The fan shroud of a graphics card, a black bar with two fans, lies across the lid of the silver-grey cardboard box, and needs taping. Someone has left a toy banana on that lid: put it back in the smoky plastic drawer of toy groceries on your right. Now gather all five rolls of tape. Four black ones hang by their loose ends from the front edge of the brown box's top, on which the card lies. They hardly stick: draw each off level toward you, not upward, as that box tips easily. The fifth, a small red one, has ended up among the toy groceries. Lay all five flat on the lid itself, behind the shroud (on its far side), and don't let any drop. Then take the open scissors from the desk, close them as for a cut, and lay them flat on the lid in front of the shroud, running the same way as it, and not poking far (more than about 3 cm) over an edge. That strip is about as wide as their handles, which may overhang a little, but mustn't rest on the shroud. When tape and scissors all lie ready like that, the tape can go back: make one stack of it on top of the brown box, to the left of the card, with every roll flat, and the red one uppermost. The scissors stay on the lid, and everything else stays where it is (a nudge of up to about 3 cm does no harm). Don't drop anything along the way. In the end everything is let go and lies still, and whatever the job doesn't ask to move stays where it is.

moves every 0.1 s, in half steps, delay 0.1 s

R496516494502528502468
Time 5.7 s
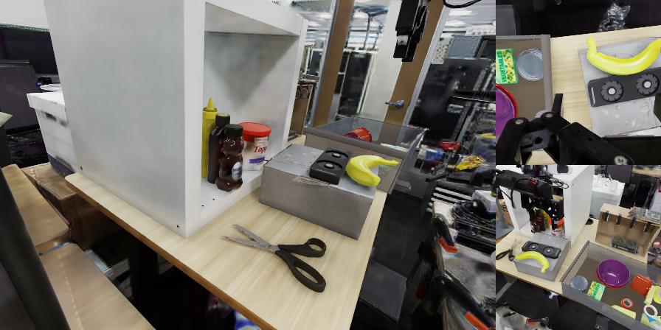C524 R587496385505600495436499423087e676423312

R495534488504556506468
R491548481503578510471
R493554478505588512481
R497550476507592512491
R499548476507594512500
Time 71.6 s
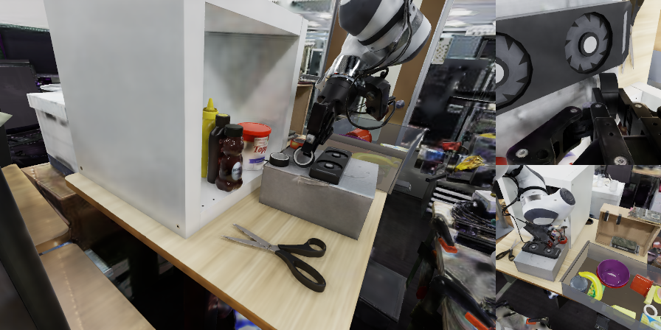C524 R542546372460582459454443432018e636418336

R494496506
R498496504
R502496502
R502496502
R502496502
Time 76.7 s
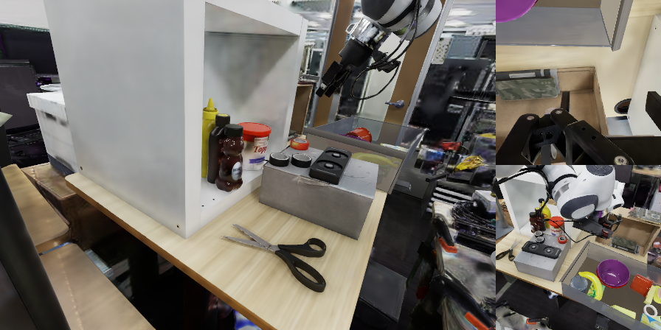C524 R565522447459588524441494420075e641418339

R449486663525478521500
R449486659523478521500
R458492636519482517500
R464496614515486515500
R474504579510490509500
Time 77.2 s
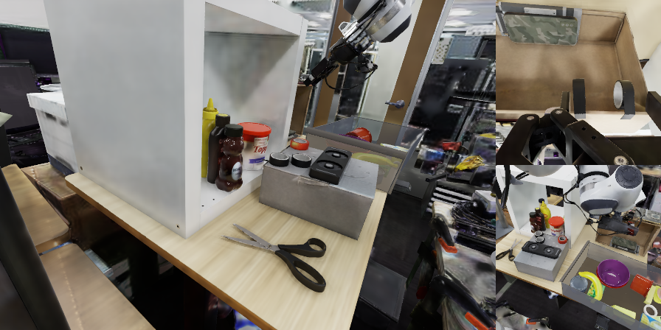C524 R558517471444577531450499413075e635422353

R479508549504492504500
R484510529502494502500
R487510519500494502500
R491510516
R493510516
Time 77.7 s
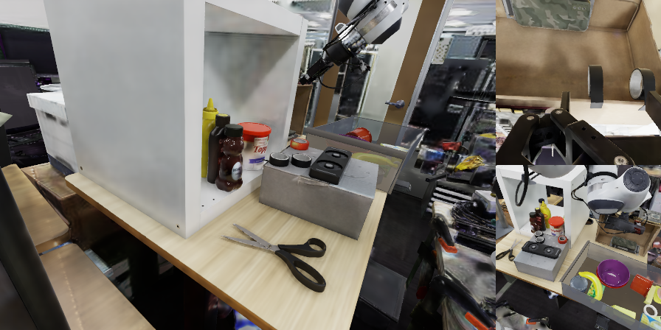C524 R555517477441574533452501412075e633424359

R495512514
R495510512
R498506506
hold
R498496498
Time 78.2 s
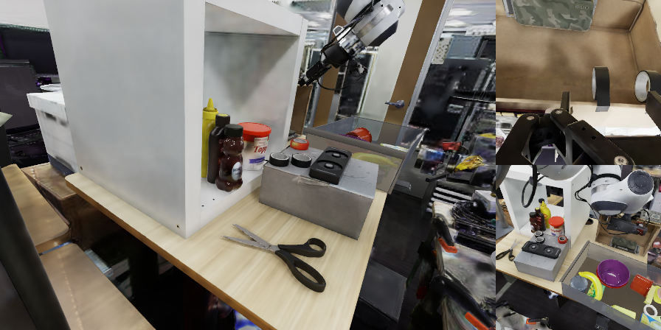C524 R555519479440574531454500411075e632425361

R498496496
R500496494
R502498494
R502498496
R504498496
R504498496
R504498496
R504498496
R492512502500502500464
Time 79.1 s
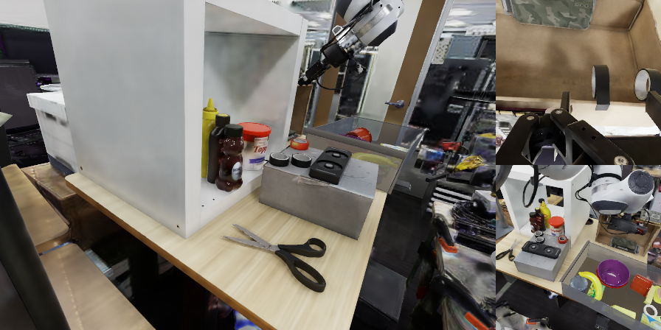C524 R554518479440574531454500411075e632425362

R482522507500502500464
R473530513500502500468
R473532515500502498478
R473532521502502498487
R472530526
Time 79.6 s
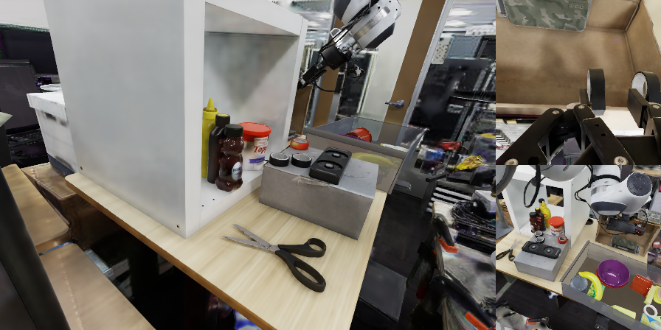C524 R552521478440574529455498411041e632426363

R474526529
R476526529
R478522527
R478522527504504498500
R478522527504504498500
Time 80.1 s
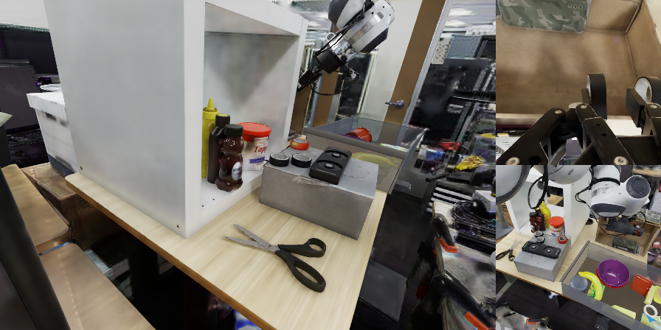C524 R550524479440574529455498411040e630428365

R481518525504504498500
R485516523504504498500
R489512523506504498500
R491510522506504498500
R491508520506504498500
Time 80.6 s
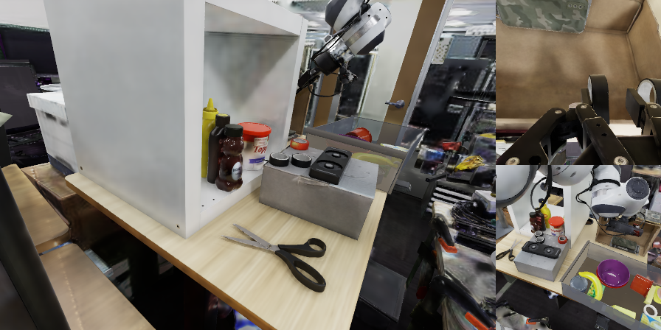C524 R549525480440575528455498411040e629429367

R489508519504504500500
R489510515
R493508512
R498506508
hold
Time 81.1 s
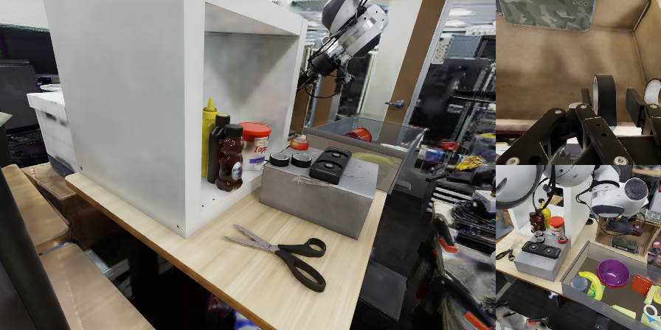C524 R547527482440574531454499411040e628430368

hold
R502496498
R502496496
R502498496
R502498496
R502498496
R502498496
R502498496
R502498496
R502498496500500498460
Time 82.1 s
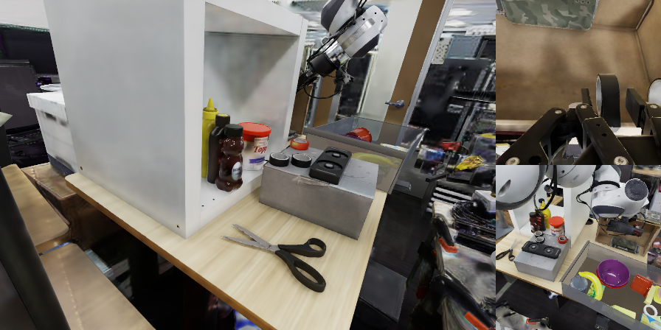C524 R547527483440574531453500411040e628430369

R502498496500500500460
R502498496500500500463
R502498496500500498473
R502500496500500498482
R502500496500500498482
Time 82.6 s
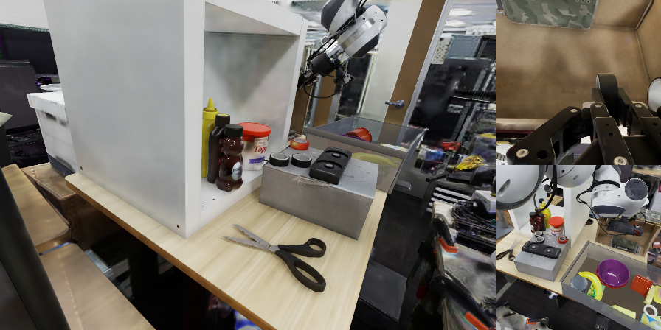C524 R547526483440574531453500411018e628430369

R502502496500500498482
R502502496
R502502496
R502502498
hold
R527500483
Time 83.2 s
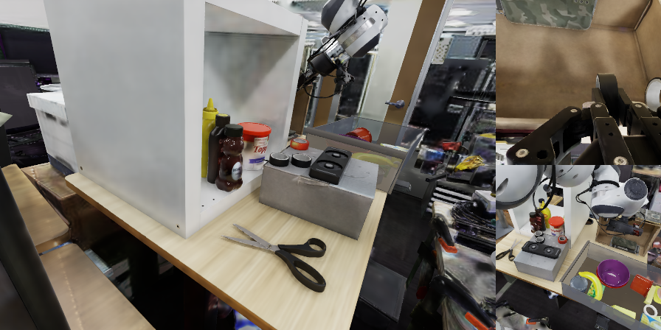C524 R547526482440574531454500411018e628430368

R552500469
R575498452
R564494460
R555494443494504496490
R540494426489504489490
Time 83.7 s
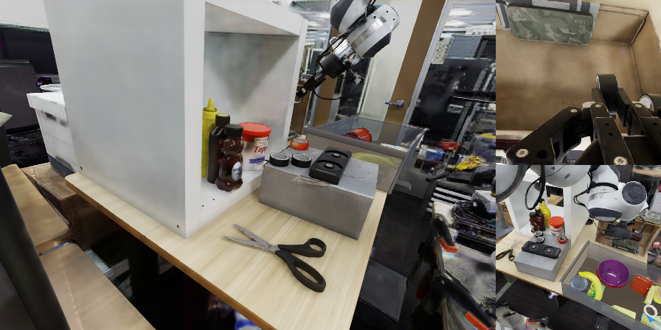C524 R556527478442575531453501412018e631427363

R535496410483506485490
R524496427487506489490
R523496419483508487490
R525498415481508483490
R527500403477510481490
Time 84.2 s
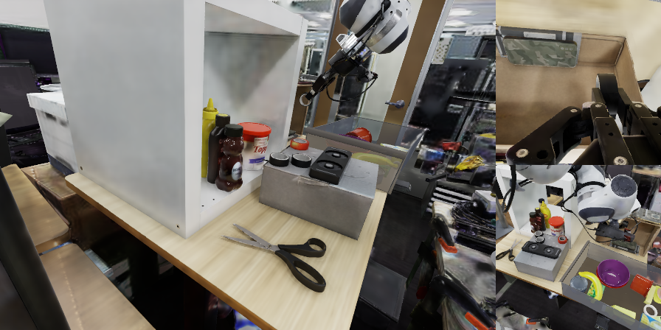C524 R561527465450582528450499413018e634422354

R520498423481508485490
R521496419481508485490
R525498415479510483490
R527500405475512481490
R520496425481508485490
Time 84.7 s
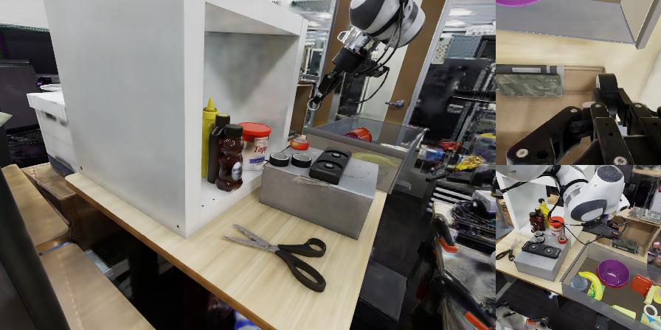C524 R565528450462590521445497416018e638419345

R512494421481508487490
R507496414479508487490
R504500402475508487490
R500498424481506489490
R490496425478504495490
